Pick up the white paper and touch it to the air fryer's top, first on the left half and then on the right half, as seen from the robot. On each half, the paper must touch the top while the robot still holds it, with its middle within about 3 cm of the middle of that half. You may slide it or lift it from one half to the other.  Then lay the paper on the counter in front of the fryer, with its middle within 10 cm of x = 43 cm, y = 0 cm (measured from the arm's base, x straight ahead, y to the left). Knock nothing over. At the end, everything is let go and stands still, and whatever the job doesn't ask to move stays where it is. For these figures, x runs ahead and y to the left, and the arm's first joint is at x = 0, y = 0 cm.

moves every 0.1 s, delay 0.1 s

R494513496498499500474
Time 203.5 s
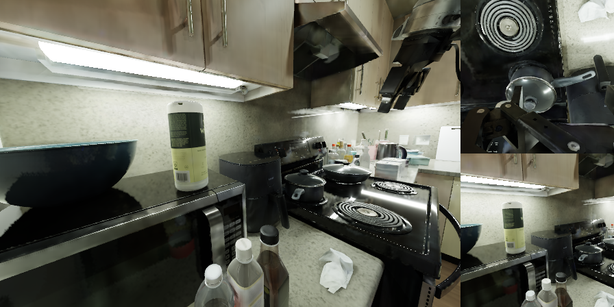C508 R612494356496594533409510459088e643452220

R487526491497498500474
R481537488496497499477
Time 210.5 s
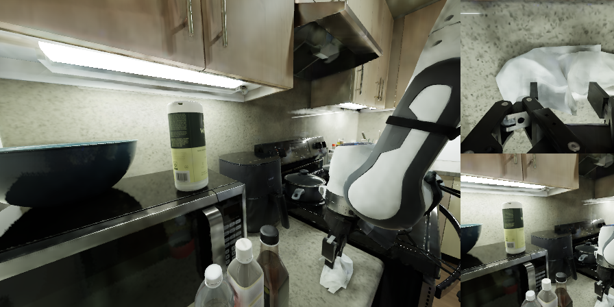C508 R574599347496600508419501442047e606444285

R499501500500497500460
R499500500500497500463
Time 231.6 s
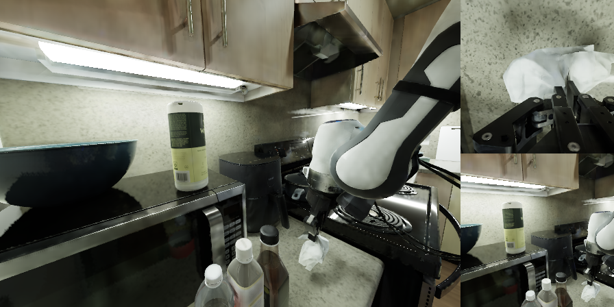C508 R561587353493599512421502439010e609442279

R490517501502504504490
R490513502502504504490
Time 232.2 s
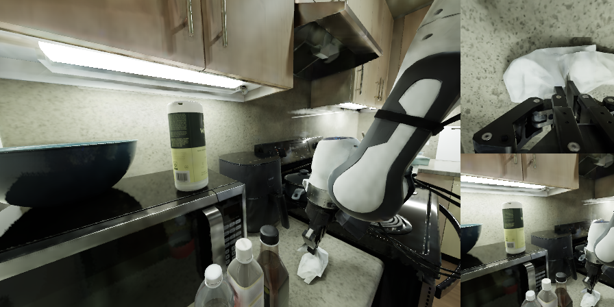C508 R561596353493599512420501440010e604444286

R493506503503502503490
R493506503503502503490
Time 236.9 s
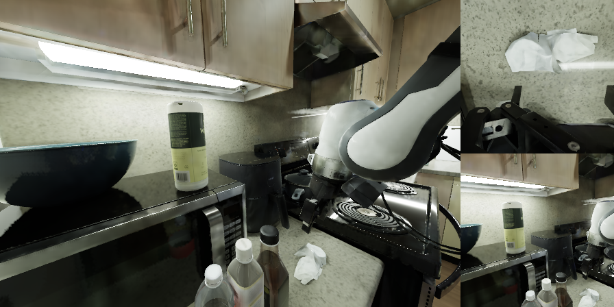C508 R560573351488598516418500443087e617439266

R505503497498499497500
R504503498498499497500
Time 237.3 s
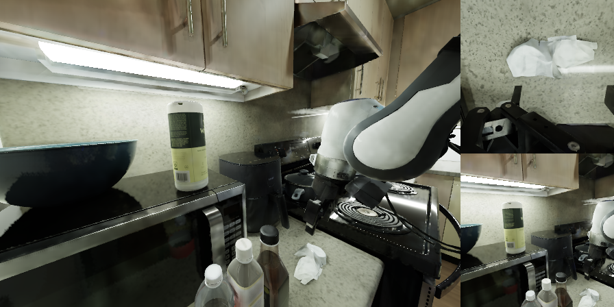C508 R561574349490598515419501442087e618438265

R499499502
R499499503
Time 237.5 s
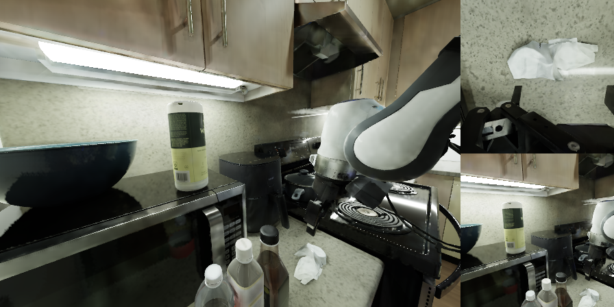C508 R562574349491599514419501442087e618438265

R499500503
R499500502
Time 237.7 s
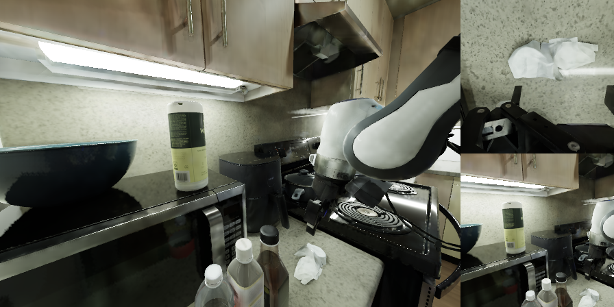C508 R562574349491599514419501442087e618438265

hold
hold
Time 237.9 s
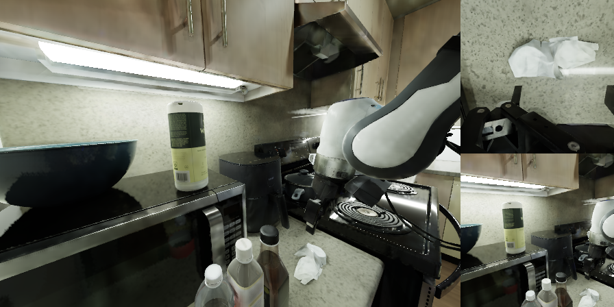C508 R561574350491599514419501442087e618438265

hold
hold
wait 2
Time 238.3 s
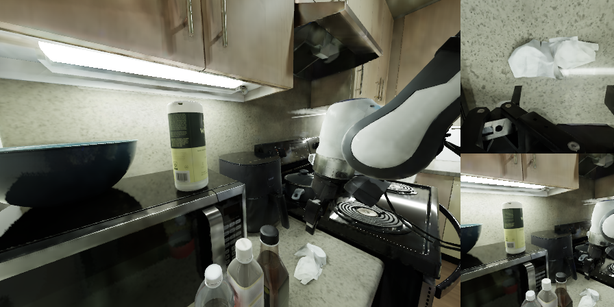C508 R561574350491599514419501442087e618438266

hold
hold
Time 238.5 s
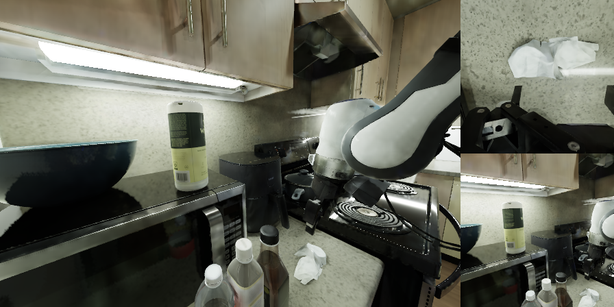C508 R561574350491599514419501442087e618438266

hold
hold
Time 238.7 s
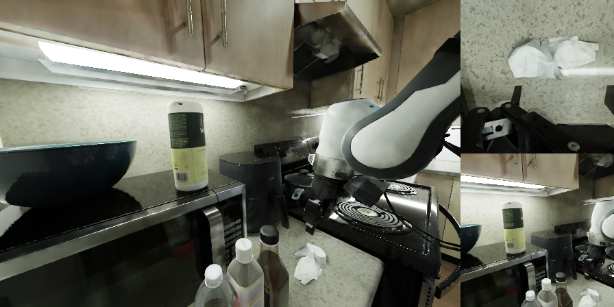C508 R561574350491599514419501442087e618438266

hold
hold
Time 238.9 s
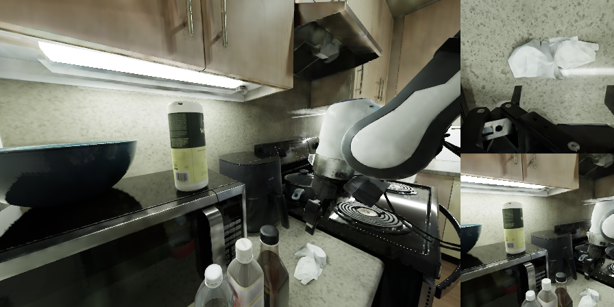C508 R561574350491599514419501442087e618438266

hold
hold
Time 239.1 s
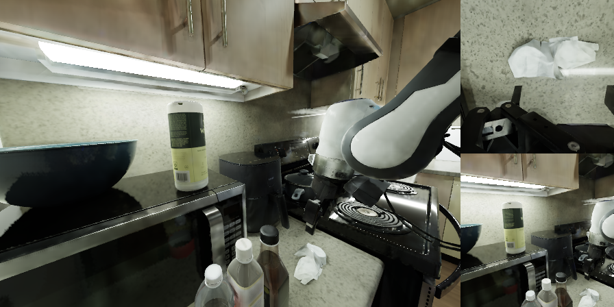C508 R561574350491599514419501442087e618438266

hold
hold
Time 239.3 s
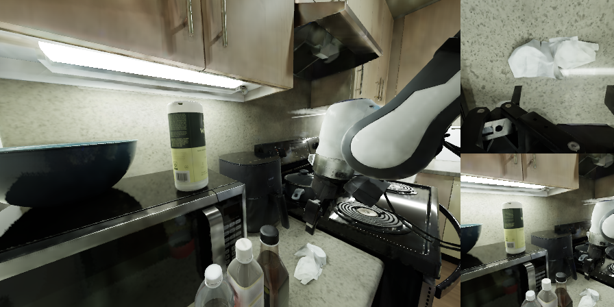C508 R561574350491599514419501442087e618438266

hold
hold
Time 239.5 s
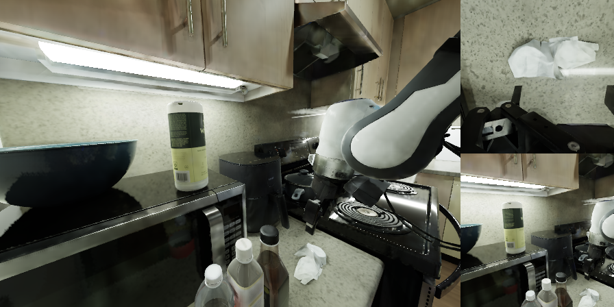C508 R561574350491599514419501442087e618438266

done
